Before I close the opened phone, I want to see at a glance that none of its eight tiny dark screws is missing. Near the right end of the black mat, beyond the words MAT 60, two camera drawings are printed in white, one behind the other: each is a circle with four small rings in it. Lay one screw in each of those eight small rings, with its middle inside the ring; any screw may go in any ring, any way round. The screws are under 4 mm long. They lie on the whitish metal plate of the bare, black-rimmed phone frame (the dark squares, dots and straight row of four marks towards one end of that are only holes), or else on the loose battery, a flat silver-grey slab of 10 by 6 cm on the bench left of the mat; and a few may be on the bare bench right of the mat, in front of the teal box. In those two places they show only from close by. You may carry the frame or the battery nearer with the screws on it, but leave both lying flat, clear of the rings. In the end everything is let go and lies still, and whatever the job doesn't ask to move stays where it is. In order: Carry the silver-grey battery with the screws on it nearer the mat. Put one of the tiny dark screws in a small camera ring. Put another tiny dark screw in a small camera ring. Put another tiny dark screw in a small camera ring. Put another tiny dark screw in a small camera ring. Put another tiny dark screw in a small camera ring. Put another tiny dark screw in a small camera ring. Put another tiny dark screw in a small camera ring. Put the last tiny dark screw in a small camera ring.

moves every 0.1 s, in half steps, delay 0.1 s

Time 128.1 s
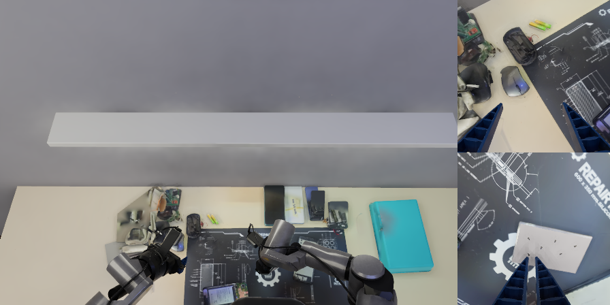C561 R531843318498600498571503570008e581746288 L450821327529584546585499447075e392749244

R499512502
R505508504
Re498492506
Re498490506
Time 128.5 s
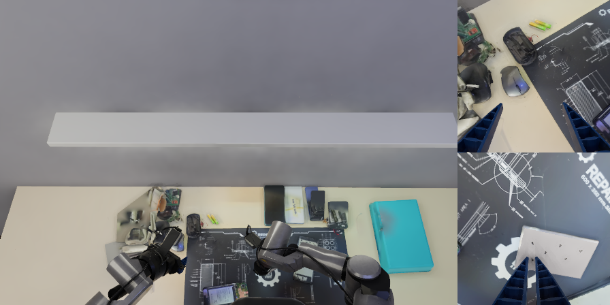C561 R530845318498600498571503570008e579747288 L450821327529584546585499447075e392749244

R505498506
R503498505
R503498503
R503498503
hold
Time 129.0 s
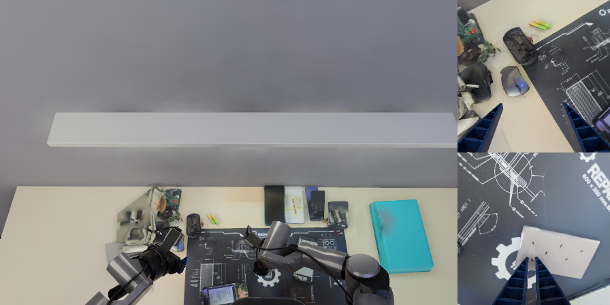C561 R530845318498600498571502570008e579746289 L450821327529584546585499447075e392749244

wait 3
R500504500
R498508499
R499508498
R498506493
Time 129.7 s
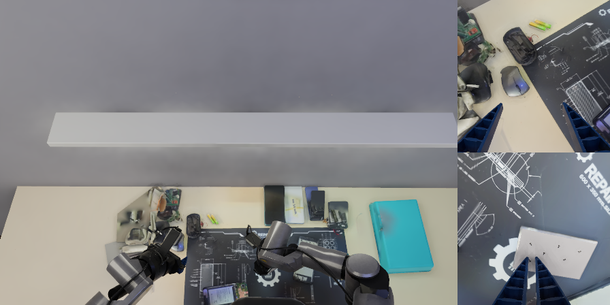C561 R530845318499600499571502570008e579746289 L450821327529584546585499447075e392749244

R500504494500500500495
R500504494500500500495
R501504496
R501504496
